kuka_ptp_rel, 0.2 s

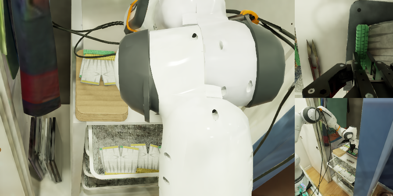R joints 14 36 -23 -104 17 137 70, 638 -83 70, -3 -1 -100, 100 7 -3, 17. Camera -10 184 885, 55 -22 -81, -9 -98 20

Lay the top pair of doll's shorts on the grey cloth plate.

PTP_REL {A1 0.39, A2 -0.06, A3 -0.26, A4 -0.27, A5 -0.30, A6 0.36, A7 0.06}
GRIP(0.0)
